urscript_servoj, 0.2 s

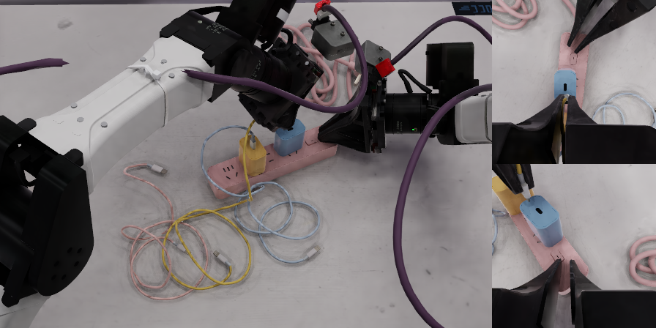R joints 1 126 73 8 -71 -43, 458 -148 45, 21 95 -24, 97 -22 -2, 9. L joints -38 136 125 -42 15 18, 437 -83 106, 31 -57 -76, -88 -48 0, 5. Camera -85 9 760, 56 -4 -83, -5 -100 1
servoj([0.0134, 2.2030, 1.2786, 0.1349, -1.2442, -0.7425]) # right
rq_move(228) # right
servoj([-0.6654, 2.3692, 2.1874, -0.7294, 0.2594, 0.3112]) # left
rq_move(240) # left

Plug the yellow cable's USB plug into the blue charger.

servoj([0.0097, 2.2070, 1.2588, 0.1185, -1.2170, -0.7289]) # right
rq_move(230) # right
servoj([-0.6655, 2.4069, 2.2044, -0.7329, 0.2621, 0.3092]) # left
rq_move(255) # left
